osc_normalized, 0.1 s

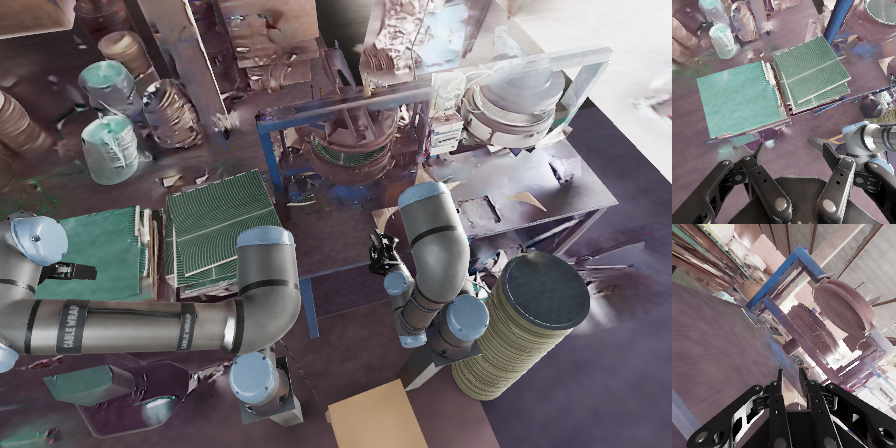R 412 -180 70, 99 11 -11, 15 -64 75, 28. L 247 608 515, 30 -10 -95, -30 -95 0, 88. Camera -231 138 1261, 52 -13 -85, -26 -97 0

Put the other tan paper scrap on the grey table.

[0.022, 0.009, -0.022, 0.017, 0.031, -0.007, 0.37, 0.000, 0.000, 0.000, 0.000, 0.000, 0.000, -1.00]
